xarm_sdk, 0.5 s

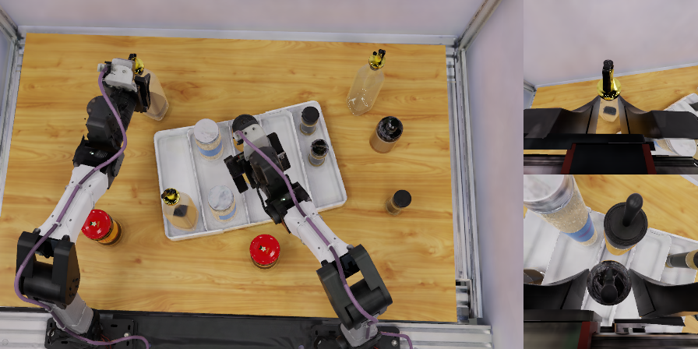R 405 -56 80, 67 40 -63, 52 -85 0, 80. L 555 197 221, 96 -18 -21, -19 -98 1, 35. Camera 17 -92 1465, 25 1 -97, 3 -100 0
right.set_servo_cartesian([405.0, -56.3, 80.1, 179.6, -51.0, 31.7])
right.set_gripper_position(755)
left.set_servo_cartesian([555.1, 196.5, 221.0, 176.8, -78.1, -7.5])
left.set_gripper_position(331)

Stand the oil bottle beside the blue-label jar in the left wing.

right.set_servo_cartesian([376.6, -73.7, 119.8, 179.7, -47.5, 31.7])
right.set_gripper_position(761)
left.set_servo_cartesian([551.7, 196.0, 284.7, 177.0, -80.9, -9.1])
left.set_gripper_position(154)
